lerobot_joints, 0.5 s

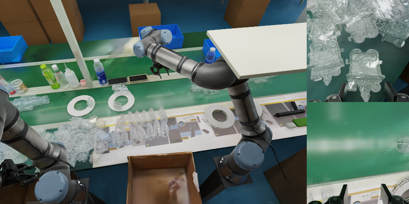R joints -52 -129 -53 -111 83 37, 610 -161 205, -24 -34 -91, 9 -94 33, 52. L joints 16 -91 -144 -74 73 160, 162 632 20, 44 -50 -74, -75 -66 0, 60. Camera -221 47 960, 63 -10 -77, -16 -99 0
{"right_j1.pos": -51.8, "right_j2.pos": -129.5, "right_j3.pos": -52.8, "right_j4.pos": -111.5, "right_j5.pos": 83.3, "right_j6.pos": 36.7, "right_grip.pos": 59, "left_j1.pos": 15.7, "left_j2.pos": -91.3, "left_j3.pos": -143.6, "left_j4.pos": -74.0, "left_j5.pos": 73.2, "left_j6.pos": 160.0, "left_grip.pos": 68}

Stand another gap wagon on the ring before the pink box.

{"right_j1.pos": -51.8, "right_j2.pos": -129.5, "right_j3.pos": -52.8, "right_j4.pos": -111.5, "right_j5.pos": 83.3, "right_j6.pos": 36.7, "right_grip.pos": 59, "left_j1.pos": 15.8, "left_j2.pos": -90.9, "left_j3.pos": -143.6, "left_j4.pos": -74.3, "left_j5.pos": 73.0, "left_j6.pos": 159.8, "left_grip.pos": 21}
